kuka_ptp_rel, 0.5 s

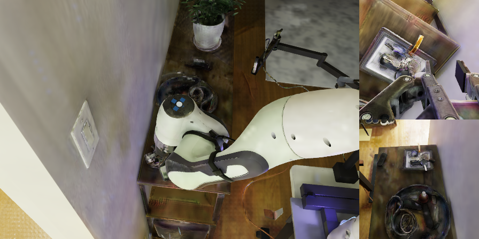R joints 32 22 -46 -122 16 149 34, 595 -158 207, 14 -14 -98, 84 54 4, 31. Camera 489 334 1046, 7 -62 -78, -99 -12 0

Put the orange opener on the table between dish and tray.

PTP_REL {A1 -7.50, A2 8.94, A3 4.47, A4 7.23, A5 7.66, A6 -5.03, A7 5.07}
GRIP(31.4)
